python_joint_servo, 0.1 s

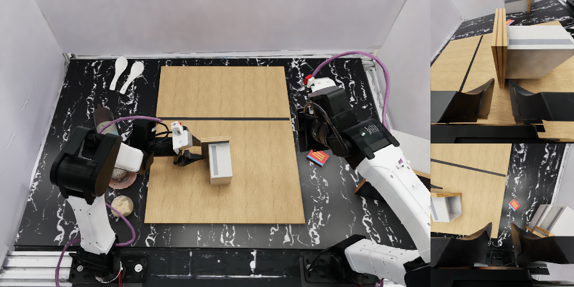R joints 28 66 68 -53 15 10, 272 -212 225, 67 4 -74, 16 -98 9, 45. L joints -15 109 39 40 65 39, 331 68 53, 13 -97 -19, -98 -9 -20, 36. Camera -185 28 953, 51 0 -86, 0 -100 0
right.servo_j([0.490, 1.150, 1.185, -0.925, 0.264, 0.182])
right.gripper.move(0.045)
left.servo_j([-0.260, 1.894, 0.687, 0.704, 1.142, 0.677])
left.gripper.move(0.036)

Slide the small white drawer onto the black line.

right.servo_j([0.429, 1.141, 1.156, -0.982, 0.387, 0.361])
left.servo_j([-0.268, 1.900, 0.680, 0.708, 1.123, 0.675])
left.gripper.move(0.026)
